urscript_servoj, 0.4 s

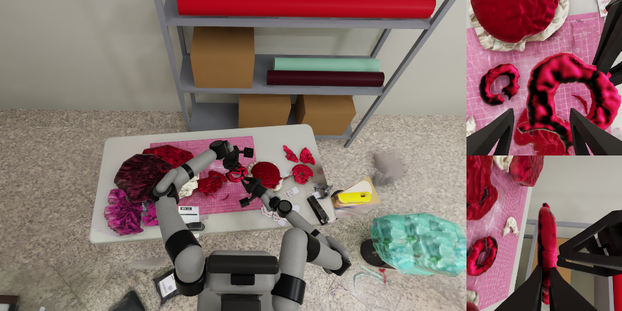R joints 0 52 -33 -126 -60 -8 -3, 440 -13 162, 64 75 -18, 12 14 98, 5. L joints -67 24 -64 -80 12 38 -69, 501 19 179, -11 -29 -95, -99 3 10, 51. Camera -91 24 1344, 49 1 -87, 2 -100 0
servoj([-0.0052, 0.9105, -0.5727, -2.1986, -1.0474, -0.1399, -0.0542]) # right
rq_move(240) # right
servoj([-1.1624, 0.4143, -1.1199, -1.3891, 0.2077, 0.6647, -1.2035]) # left
rq_move(110) # left

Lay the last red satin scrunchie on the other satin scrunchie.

servoj([0.0778, 1.0875, -0.4973, -2.2887, -0.9446, -0.0231, 0.0016]) # right
rq_move(255) # right
servoj([-1.1917, 0.4962, -1.1235, -1.4669, 0.2403, 0.6653, -1.2160]) # left
rq_move(108) # left
